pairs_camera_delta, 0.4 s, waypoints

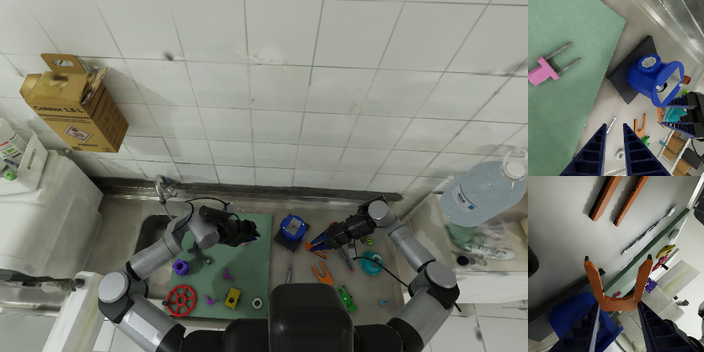R 188 271 1101, -76 53 37, -23 32 -92, 43. L -27 224 1061, 56 23 80, 73 -59 -34, 20. Camera 1170, -1 -48 -88

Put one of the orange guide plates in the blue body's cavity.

R: position x=+0 y=+0 z=+0 grip=-43 | L: position x=+157 y=+38 z=+21 rotation rx=-7.4 ry=+14.5 rz=-21.2 grip=-1
